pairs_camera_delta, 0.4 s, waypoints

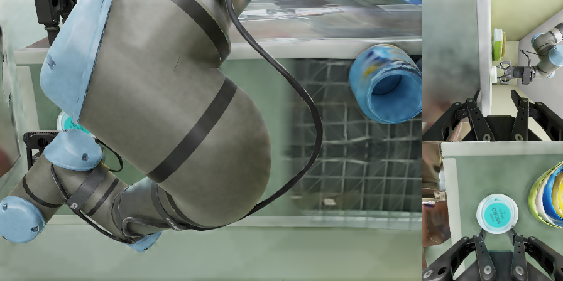R -269 9 1091, 10 -39 92, 99 -1 -11, 58. L -284 -194 1008, 5 92 38, -10 39 -92, 74. Camera 852, -9 39 -92

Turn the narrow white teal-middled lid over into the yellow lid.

R: position x=-3 y=-23 z=-13 rotation rx=-0.3 ry=-0.3 rz=+0.0 grip=+1 | L: position x=+0 y=+0 z=+0 rotation rx=+0.0 ry=+0.0 rz=-0.1
